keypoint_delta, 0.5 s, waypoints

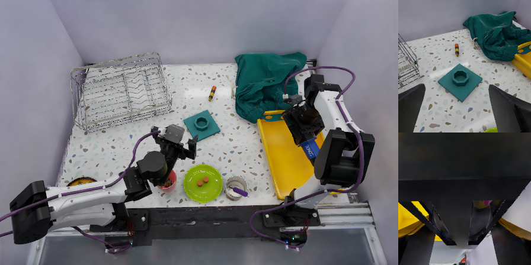R 389 847 453, 7 100 6, 93 -9 37, 69. L -55 732 411, 37 2 93, 93 1 -37, 85. Camera 961, 0 87 49, 100 0 0

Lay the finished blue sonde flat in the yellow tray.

R502514475540489462465504432 L500500500504500499496500502
